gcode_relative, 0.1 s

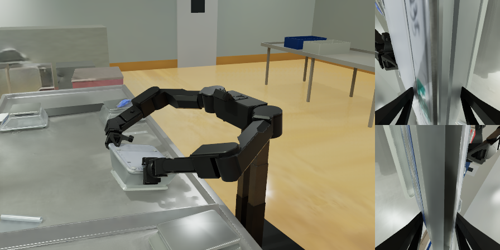R 622 -276 154, 18 92 -35, -21 38 90, 42. L 579 -35 128, 11 -86 -49, 21 50 -84, 66. Base. Camera 1086 1241 843, -46 -82 -34, -87 49 0

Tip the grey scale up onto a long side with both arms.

T1 G91 G1 X-9.9 Y0.4 Z9.4 A-0.2 B-3.7 C-0.1 S31.2
T2 G91 G1 X-8.6 Y0.6 Z6.4 A-0.4 B-3.8 C-0.2 S55.5
